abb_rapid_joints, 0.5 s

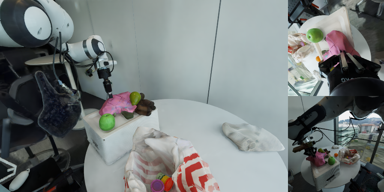R joints 26 37 11 -82 -19 104 64, 570 327 244, -8 -29 -95, 36 88 -30, 9. Camera 196 -383 596, 61 67 -43, 71 -70 -8
MoveAbsJ [26.1,37.0,10.7,-82.1,-18.9,104.2,64.4], vmax, fine, tool0;
g_MoveTo 9.4;

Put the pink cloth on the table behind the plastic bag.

MoveAbsJ [23.1,30.5,10.4,-79.8,-16.8,95.0,57.3], vmax, fine, tool0;
g_MoveTo 0.1;
